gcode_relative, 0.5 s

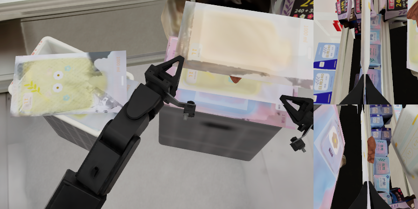R 517 -294 573, 55 84 3, -3 -2 100, 1. L 543 -2 725, 83 -56 3, 1 -4 -100, 1. Camera 109 37 1542, 37 1 -93, 3 -100 0

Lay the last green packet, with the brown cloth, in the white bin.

T1 G91 G1 X-9.8 Y53.6 Z6.3 A0.6 B-0.1 C-2.5 S0.0
T2 G91 G1 X0.0 Y0.0 Z0.0 A0.0 B0.0 C0.0 S0.0
